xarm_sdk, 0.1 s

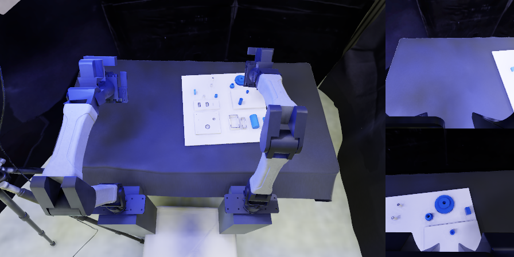R 478 -281 120, 70 -5 -72, -8 -100 0, 30. L 339 247 226, 74 -1 -67, -2 -100 -2, 73. Camera -162 -27 917, 47 0 -88, -1 -100 0
right.set_servo_cartesian([477.7, -280.6, 120.3, -179.8, -44.3, -4.4])
right.set_gripper_position(346)
left.set_servo_cartesian([339.4, 247.3, 226.4, -178.7, -47.7, -2.2])
left.set_gripper_position(844)

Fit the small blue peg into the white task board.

right.set_servo_cartesian([497.7, -288.1, 89.5, -180.5, -42.8, -3.8])
right.set_gripper_position(364)
